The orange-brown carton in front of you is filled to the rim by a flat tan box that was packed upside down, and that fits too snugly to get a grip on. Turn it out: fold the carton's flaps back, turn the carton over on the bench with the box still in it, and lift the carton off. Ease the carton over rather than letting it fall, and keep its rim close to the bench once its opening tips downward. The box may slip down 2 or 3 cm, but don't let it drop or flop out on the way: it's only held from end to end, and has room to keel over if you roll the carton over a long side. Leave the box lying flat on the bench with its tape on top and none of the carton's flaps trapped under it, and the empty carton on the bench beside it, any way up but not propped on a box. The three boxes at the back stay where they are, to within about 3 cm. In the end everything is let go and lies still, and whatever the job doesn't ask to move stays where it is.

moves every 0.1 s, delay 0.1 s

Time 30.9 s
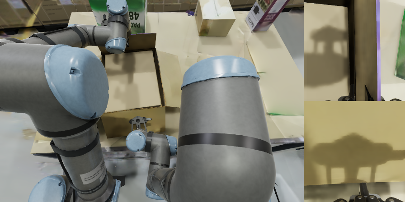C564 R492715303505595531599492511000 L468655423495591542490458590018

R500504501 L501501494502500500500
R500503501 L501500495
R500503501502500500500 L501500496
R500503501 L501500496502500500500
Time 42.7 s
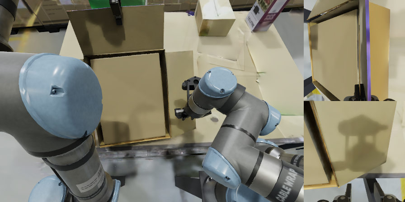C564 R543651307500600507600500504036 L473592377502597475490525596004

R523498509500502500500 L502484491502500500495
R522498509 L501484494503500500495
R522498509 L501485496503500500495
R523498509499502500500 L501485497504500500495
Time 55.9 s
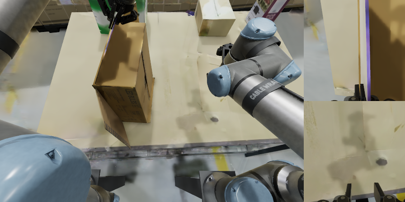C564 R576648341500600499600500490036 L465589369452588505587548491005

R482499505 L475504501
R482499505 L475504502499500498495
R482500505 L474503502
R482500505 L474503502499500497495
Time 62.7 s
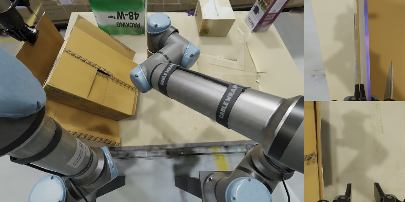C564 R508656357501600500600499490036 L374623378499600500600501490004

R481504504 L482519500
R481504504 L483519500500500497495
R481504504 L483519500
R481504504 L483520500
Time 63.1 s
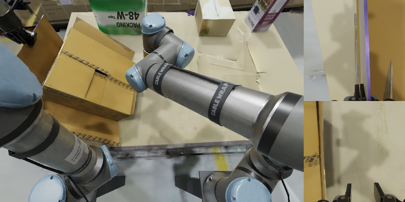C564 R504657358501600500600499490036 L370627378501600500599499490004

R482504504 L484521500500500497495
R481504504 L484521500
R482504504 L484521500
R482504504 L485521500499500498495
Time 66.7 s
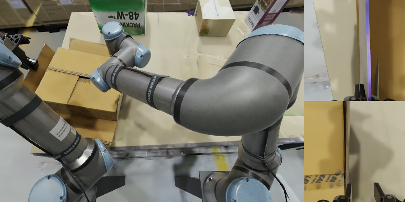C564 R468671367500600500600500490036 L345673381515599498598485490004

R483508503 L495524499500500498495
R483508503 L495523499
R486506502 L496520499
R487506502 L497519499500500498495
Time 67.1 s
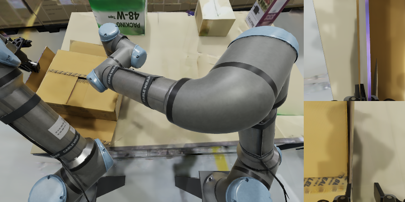C564 R464673368500600500600500490036 L343678381516599498598483490004

R488505502 L498518499
R488505502 L498517499499500498495
R489505502 L499516499
R490504501 L499515499
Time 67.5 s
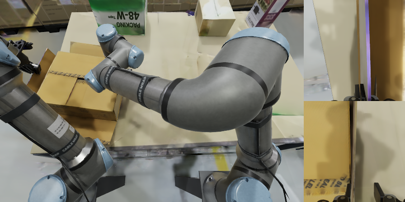C564 R461674368500600500600500490036 L343682381517598498598483490004

R491504501 L499514499499499498495
R491503501 L499512499
R492503501 L499511498
R493503501 L499510498
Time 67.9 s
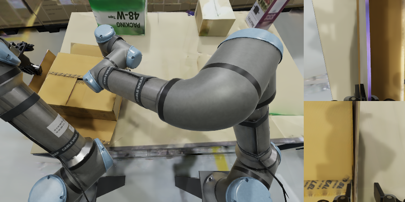C564 R459676369500600500600500490036 L342685381519598498598481490004

R493503501 L499510498
R494502500 L500509499
R494502500 L500509498
R495502500 L500508498500500499495
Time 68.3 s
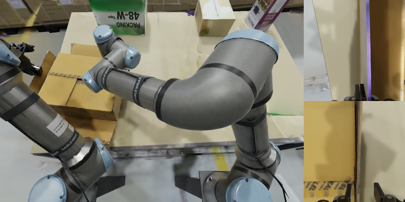C564 R458676369500600500600500490036 L342687381519598498598481490004

R495502500 L500508498
R495501500 L500508498
R496501500 L500507498
R496501500 L501507498
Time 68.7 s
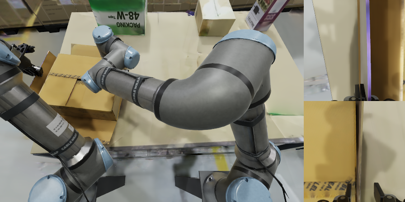C564 R457677369500600500600500490036 L342688381519598498598481490004

R496501500 L501507498
R496501500 L501507498
R495501500 L500507498
R495501500 L500507498500500498495
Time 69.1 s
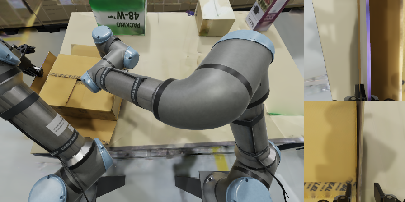C564 R457677370500600500600500490036 L342689381519598498598481490004

R495501500 L500507498
R496502500 L500507498
R496501500 L501506498
R497501500 L501504498
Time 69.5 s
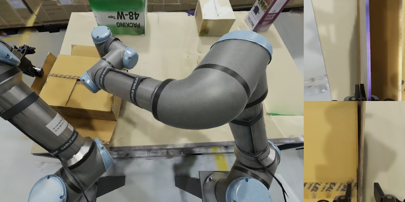C564 R456677370500600500600500490036 L341690381520598498597480490004

R498500500 L501504498
L501503498
L501503498
L501502499
L501502499
L501502499
hold
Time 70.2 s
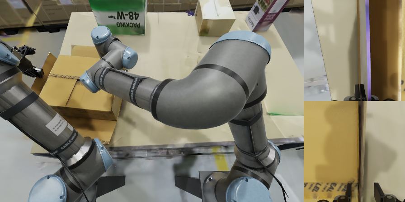C564 R455677370500600500600500490036 L341691381521598498597479490004

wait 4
R500501500
R500502499
R501503499
R501504499
R501505499
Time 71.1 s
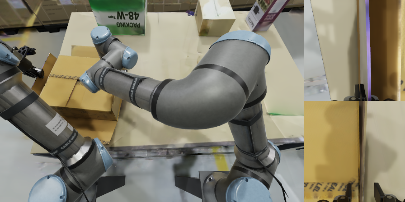C564 R455678370500600500600500490036 L342691381521598498597479490004

R502505499
R502505499
R502504499
R501504499
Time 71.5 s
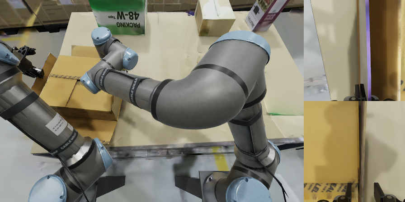C564 R456678369500600500600500490036 L342691381521598498597479490004

R501505499
R501505499
R501505499
R501505499
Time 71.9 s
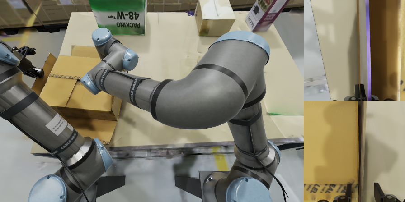C564 R456679369500600500600500490036 L342691381521598498597479490004

R500505499
R500505500
R500505500
R501505500
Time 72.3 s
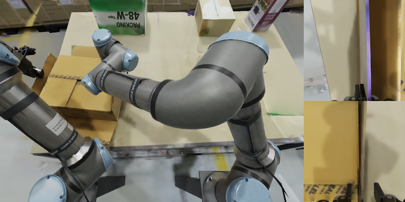C564 R456680369500600500600500490036 L342691381521598498597479490004

R501505500
R501505500
R501505500
R501505500
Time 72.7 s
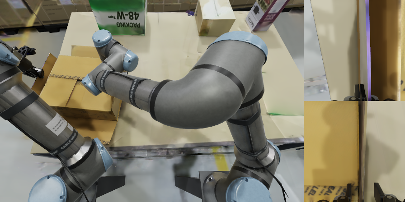C564 R456681369500600500600500490036 L342691381521598498597479490004

R501505500
R501506500
R500500500
hold
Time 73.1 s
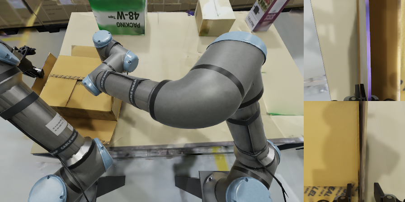C564 R455682369500600500600500490036 L342691381521598498597479490004

hold
R501498500
R501497500
R501496500
R501496500
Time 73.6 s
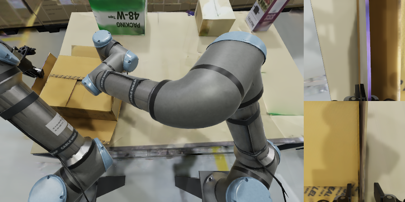C564 R455682369500600500600500490036 L342691381521598498597479490004

R501496501
R501495501
R500494501
R500494501500500501464
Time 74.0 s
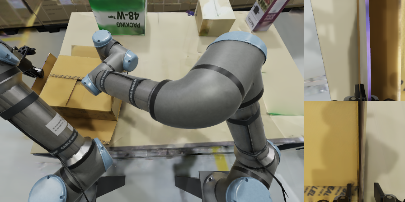C564 R456681369501600499600499490036 L342691381521598498597479490004

R500495501500500501464
R500496501500500501464
R501497501
R501498501501500500477
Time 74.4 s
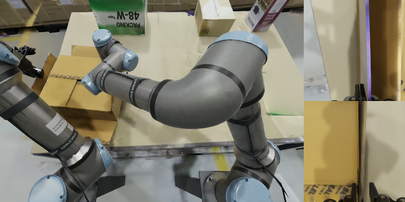C564 R456681369500600499600500490015 L342691381521598498597479490004

R500498501501500500493
hold
hold
hold
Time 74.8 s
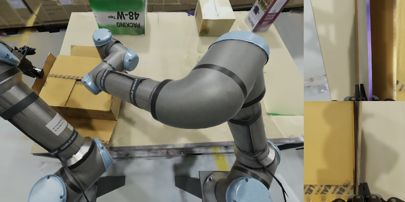C564 R456680370500600500600500490004 L342691381521598498597479490004

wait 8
R500498500 L500497500
R500495500 L500495500
R500488500 L500487500
R499480500 L500480500
R499469501 L499469501
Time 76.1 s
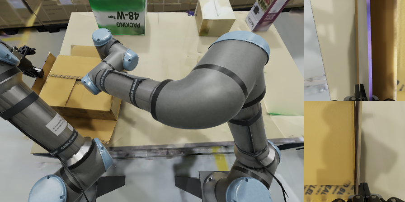C564 R456679369501600500600499490004 L342689381521598498597479490004

R499460501 L499460501
R499451501 L499452501
R500445501 L499445500
R500441501 L500441500
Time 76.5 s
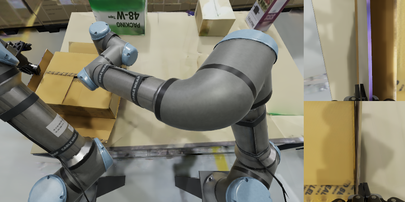C564 R456671369501600500600499490004 L342682381521598498597479490004

R500439501 L500439500
R500438501 L500438500
R500437501 L500438500
R500438501 L500438500
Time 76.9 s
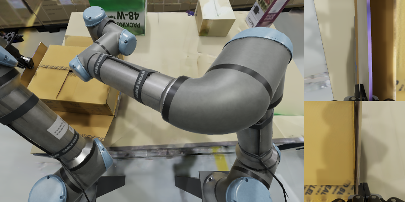C564 R456655370501600500600499490004 L342666381521598498597479490004

R500438501 L500439500
R500448501 L500448500
R500456501 L500457500
R500470501 L500471500
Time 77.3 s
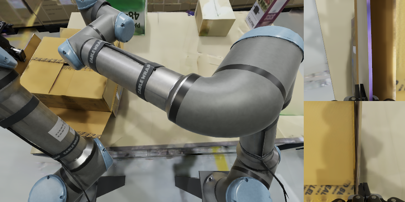C564 R456642370501600500600499490004 L342652381521598498597479490004

R500481501 L500482500
R500489501 L500490501
R500493501 L499494501
R500496501 L499497501
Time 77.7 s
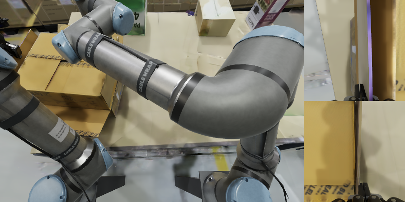C564 R456638370500600500600500490004 L342648381521598498597479490004

R500498500
hold
hold
hold
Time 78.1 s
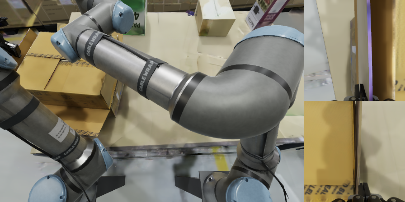C564 R456636370500600500600500490004 L342647381521598498597479490004

R500502500
R501503500
R501502500
R501502500 L501502499
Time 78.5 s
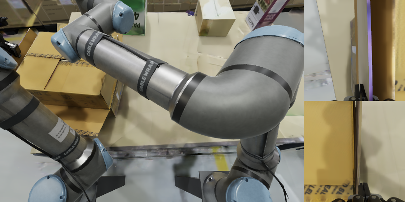C564 R456637370500600500600500490004 L341647381521598498597479490004

hold
hold
hold
hold
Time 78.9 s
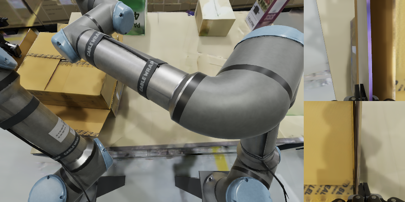C564 R456637370500600500600500490004 L342648381521598498597479490004

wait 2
R506500499 L506499500
R511500499 L512499499
R517500498 L517499499
R520498498 L520498499
R523498498 L522499498
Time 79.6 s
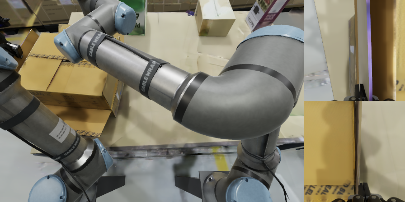C564 R459638369500600500600499490004 L344648380521598498597479490004

R524498498 L524499498
R524498498 L524499498
R525498498 L525499498
R525498498 L525499499
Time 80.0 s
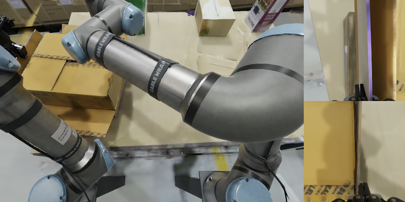C564 R464637369501600500600499490004 L350648380521598498597479490004

R525498498 L525499499
R520498498 L520499499
R520498498 L520499499
R520498498 L520499499
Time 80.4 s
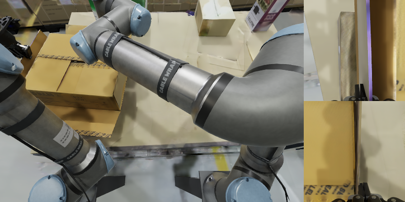C564 R470637368500600500600499490004 L356648379521598498597479490004

R521498498 L522499499
R523498498 L523499499
R524499498 L524499499
R524499497 L524499499
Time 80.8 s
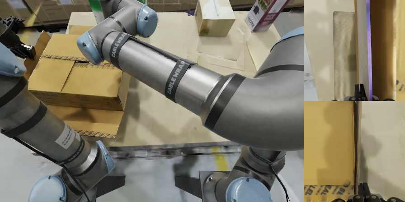C564 R475637368500600500599499490004 L361648379521598498597479490004

R525499497 L525499498
R523498497 L523499498
R523498498 L523499498
R523498498 L523499499
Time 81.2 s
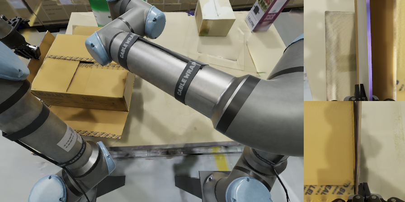C564 R481637367500600500599500490004 L367648378521598498597479490004

R524498498 L524499499
R524499498 L525499499
R525499497 L525499499
R525499497 L525499499
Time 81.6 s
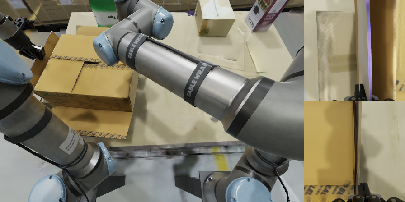C564 R487637367500600500599500490004 L372648377521598498597479490004

R525499497 L525499498
R523498498 L523499499
R523498498 L523499499
R523498498 L524499499
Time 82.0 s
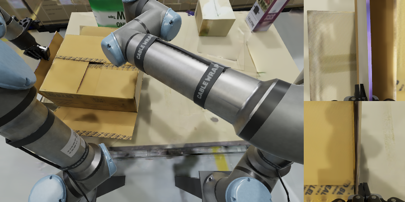C564 R492637366500600500599500490004 L378648377521598498597479490004

R524499498 L524499499
R524499497 L525499498
R525499497 L525499498
R525499497 L525499498
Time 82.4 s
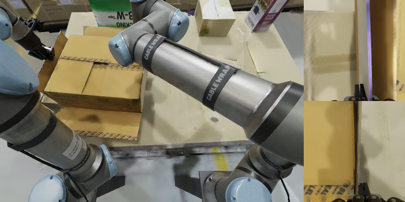C564 R498637366500600500599500490004 L384648376521598498597479490004

R525499498 L525499499
R523499498 L523499499
R523499498 L523499499
R523499498 L523499499
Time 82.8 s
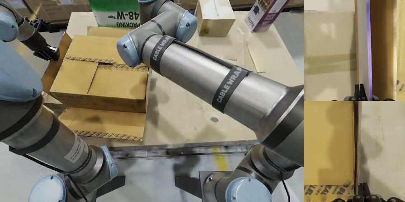C564 R504637365500600500599500490004 L390648376521598498597479490004

R524498497 L524499498
R524498497 L525500498
R525498497 L525500498
R525499498 L525500499
